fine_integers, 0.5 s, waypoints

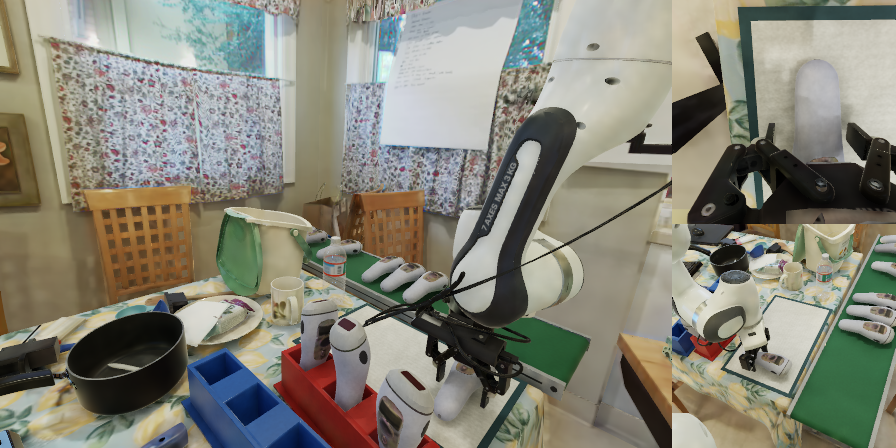R 433 -30 26, -2 0 -100, 93 -36 -2, 76. Camera 456 521 471, 39 -88 -27, -91 -41 4
43285,-3002,2572,-25820,-17658,215,7609

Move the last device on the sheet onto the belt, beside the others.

43663,-3115,2474,-25742,-17900,40,3592
